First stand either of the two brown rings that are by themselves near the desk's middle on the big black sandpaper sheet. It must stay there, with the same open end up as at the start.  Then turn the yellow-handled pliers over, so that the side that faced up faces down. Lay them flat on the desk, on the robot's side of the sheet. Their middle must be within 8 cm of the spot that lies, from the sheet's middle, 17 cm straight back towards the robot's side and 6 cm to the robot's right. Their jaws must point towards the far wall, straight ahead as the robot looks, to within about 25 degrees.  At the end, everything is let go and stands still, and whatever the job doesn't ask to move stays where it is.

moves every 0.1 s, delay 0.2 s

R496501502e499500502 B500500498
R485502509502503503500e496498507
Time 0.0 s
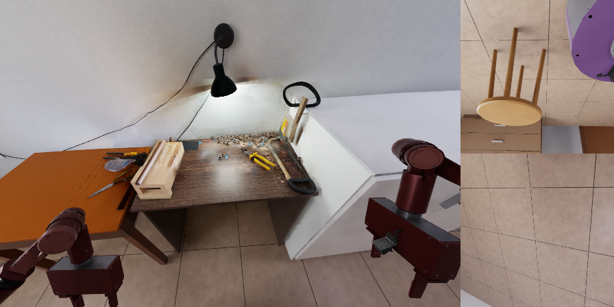C543 R601626271503587450503549587092e673577259 L399662255500587450600502503092e348624225 E500544

R471504518503506505500e493497512
R459506525504508506500e488494520
R450506532505510507500e485491524
R443506538506512507500e482486528
R439506543507513506500e479481531
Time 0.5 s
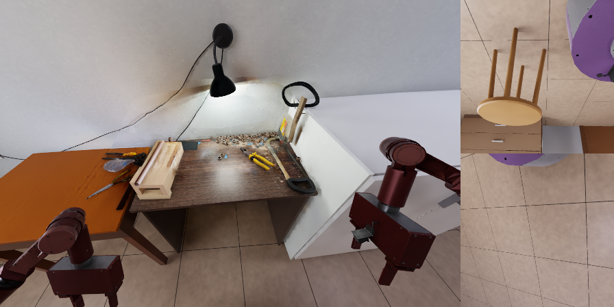C543 R588629278493588454510547588092e669575265 L399662255500587450600502503092e348624225 E500544

R438505549509515506500e476474533
R440505554510516505500e475469532
R445504559511516503500e472463532
R453503563512516501500e470458529
R462500567514516501500e470455524
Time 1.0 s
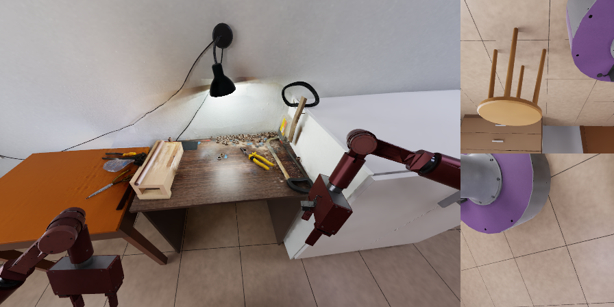C543 R557634303473592472532536588092e657562281 L399662255500587450600502503092e348624225 E500544

R470495571516515501500e472453518
R480489572517514501500e473454513
R487484568516512501500e475457509
R492481563515511501500e477461505
R496480553514508501500e481468503
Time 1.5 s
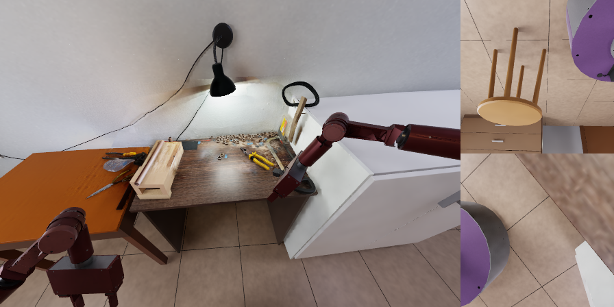C543 R541633340468595506558514580092e642540291 L399662255500587450600502503092e348624225 E500544

R498483539511505500500e486476501
R498487523506503500500e491486500
R498494508e497495500
R498497502
R497498501
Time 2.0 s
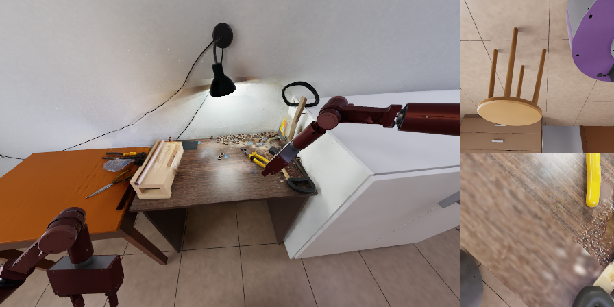C543 R540626361470592527568500574092e634526292 L399662255500587450600502503092e348624225 E500544

R497498501
R497498500
R498498501
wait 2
L503501504e501500503
L514501515503501498500e505500513
L528501531507501496500e509499526
L541498546510502495500e514496540
L551494558513503494500e519492552
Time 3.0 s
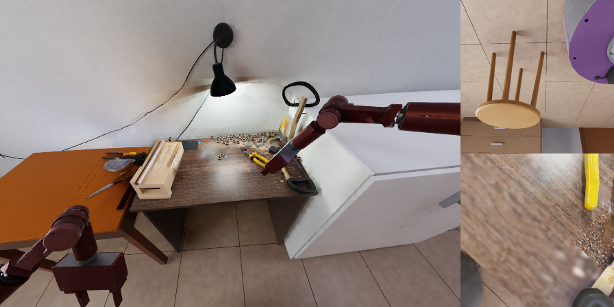C543 R539625361470591527568500574092e634526292 L403662259501588452600500502092e349623230 E500544

L560488567516504494500e523485560
L567481572517505494500e526476567
L571474575519506494500e529466570
L572466575520506495500e531456569
L571459573521506497500e533447565
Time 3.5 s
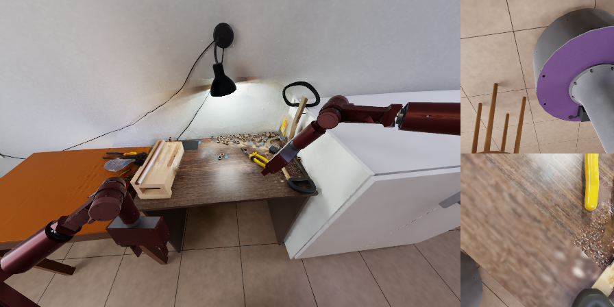C543 R540625361470591527568500574092e634526292 L433657293509597477599489494092e360615259 E500544

L566456569521506498500e534440558
L562452564521506498500e533435549
L555452558521506500500e532434540
L547453551519505501500e529437530
L538457543517504501500e525443521
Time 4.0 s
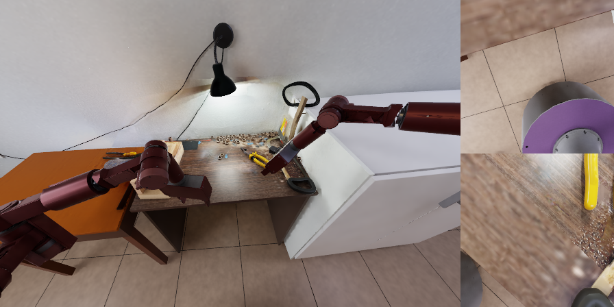C543 R540625361470591528568500574092e634526292 L468635331513598514597491479092e376586289 E500544

L529462536515504501500e520451514
L520472525510503501500e515464508
L511483514506501500500e509479504
L504494505e503493501
hold
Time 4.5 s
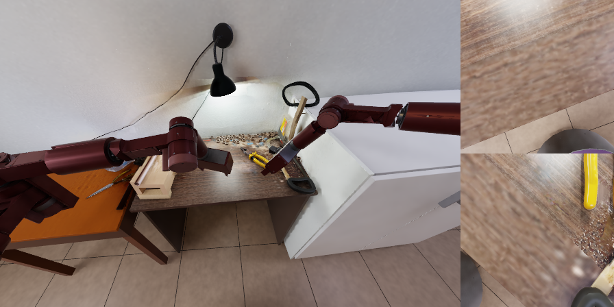C543 R540625361470591528568500574092e634526292 L484616350512591539596499471092e387561299 E500544

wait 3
B505500500
B510500500
B515500500
B518500500
B519500500
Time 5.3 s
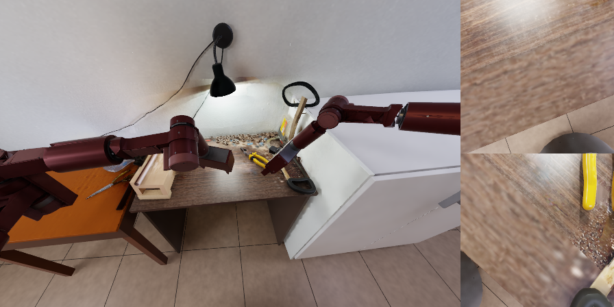C544 R539627359470591528568500573092e634528290 L484617349513591540596499471092e388560298 E500544

B519500500
B519500500
B520500500
B520500500
B520500500
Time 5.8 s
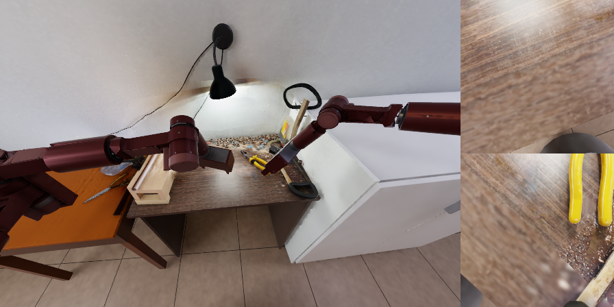C543 R537625362470591528568500573092e631526293 L482616353513591540596499471092e384559302 E500544

B520500500
B520500500
B520500500
B520500500
B519500500
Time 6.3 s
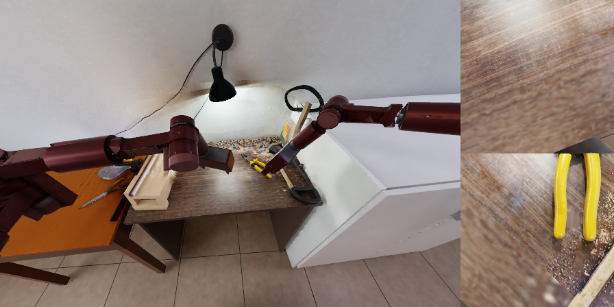C544 R539626359470591528569500572092e632527288 L483617350513591539595499469092e385560300 E500544

B519500500
B519500500
B520500500
B520500500
B520500500
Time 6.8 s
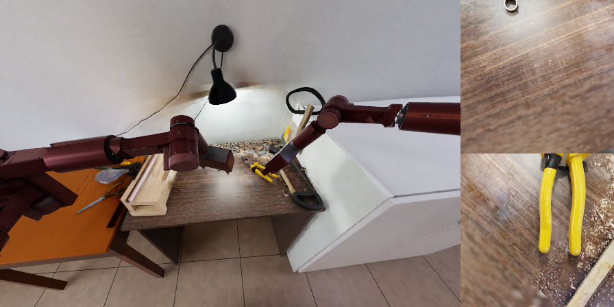C543 R538625361470591528568500573092e633526292 L483616351513591540596499471092e386559300 E500544

B520500500
B520500500
B520500500
B520500500
B519500500
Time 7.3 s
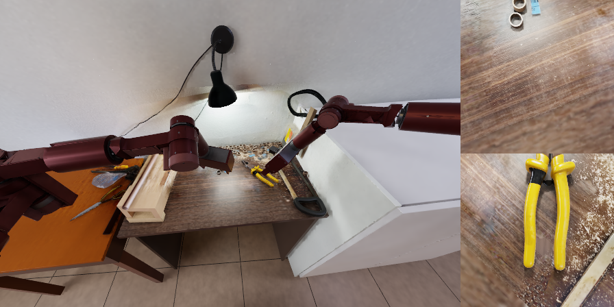C543 R538626356470591528568500573092e632527287 L483616346513591540596499471092e386560295 E500544

B519500500
B519500500
B515500500
B510500500
B505500500
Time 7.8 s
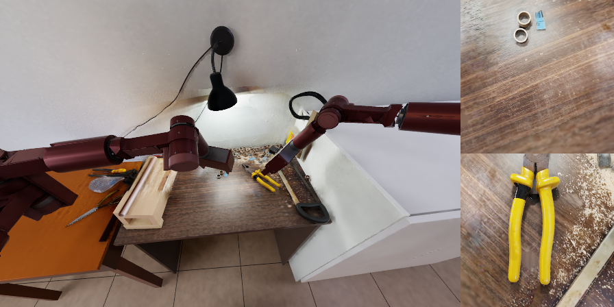C543 R537622359470591528568500573092e631523289 L482613349513591540596499471092e384556297 E500544

hold
hold
hold
L501508505498501501500e503503501
L503528516496505502500e507509501
L504548528495508502500e510517501
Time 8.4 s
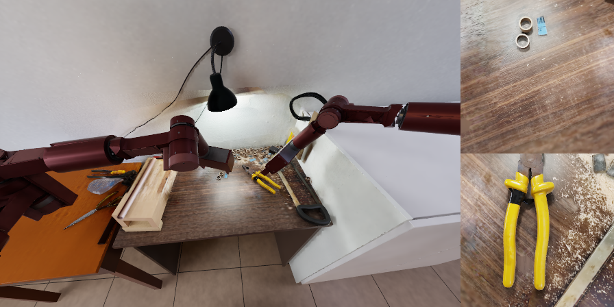C544 R538626359470591528568500573092e632527289 L483616350513591539596500470092e386560298 E500544

L500558534495509502500e512521500
L497553532496508501500e511519499
L496535521497505500500e508513499
L499514507e503506500
L500504502
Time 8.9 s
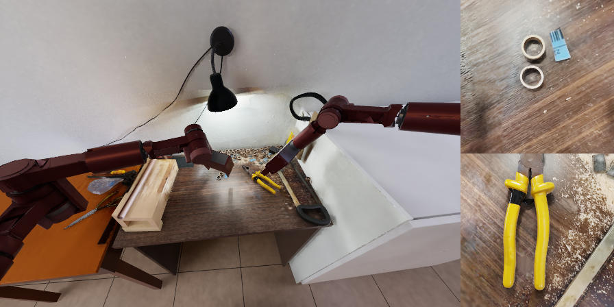C544 R538626359470591528568500573092e632527289 L483639365515594531590500457092e391567298 E500544

hold
hold
hold
L500506499500500500495
L500511498501500500495
L500513498501500501491
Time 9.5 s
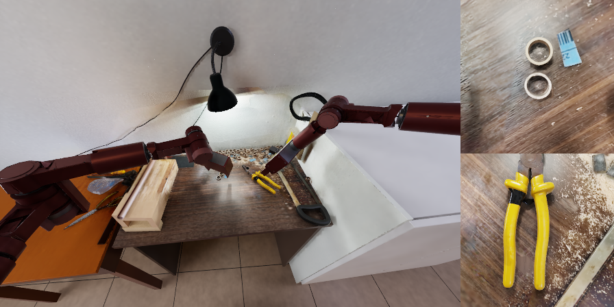C544 R538626359470591528568500573092e632527289 L483642366515594530590500456092e392568298 E500544

L500513499500499501491
L500511500500499500491
L500511499500500500491
L500511499499500500491
L500509500499500500491
